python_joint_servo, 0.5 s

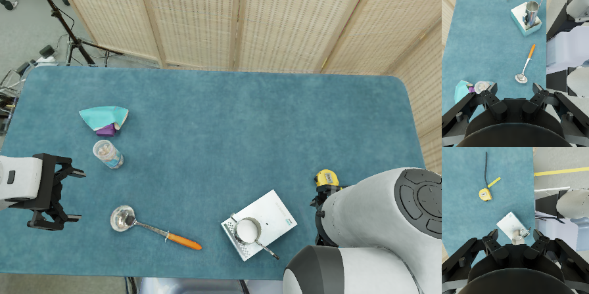R joints 2 -39 5 -157 3 118 54, 330 -209 272, 1 -1 -100, -100 8 -1, 85. L joints -1 -28 20 -154 -15 124 64, 369 301 240, 7 -36 -93, -99 -11 -3, 85. Camera 273 -3 856, 35 0 -94, 6 -100 3
right.servo_j([0.034, -0.679, 0.087, -2.740, 0.057, 2.064, 0.944])
right.gripper.move(0.085)
left.servo_j([-0.015, -0.482, 0.344, -2.682, -0.259, 2.171, 1.125])
left.gripper.move(0.085)

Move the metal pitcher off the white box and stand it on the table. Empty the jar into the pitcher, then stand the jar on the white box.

right.servo_j([0.062, -0.606, 0.179, -2.777, 0.117, 2.175, 1.102])
left.servo_j([-0.118, -0.089, 0.676, -2.489, -0.754, 2.050, 1.615])
